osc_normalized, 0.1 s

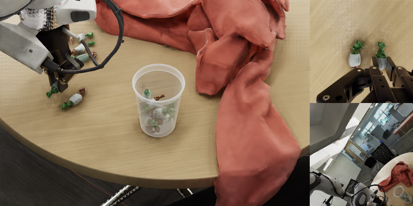R 467 246 28, 0 0 -100, -43 90 0, 18. Camera 295 -461 768, 32 58 -75, 88 -47 1

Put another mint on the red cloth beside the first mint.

[-0.002, -0.001, -0.001, 0.000, 0.000, 0.000, 1.00]
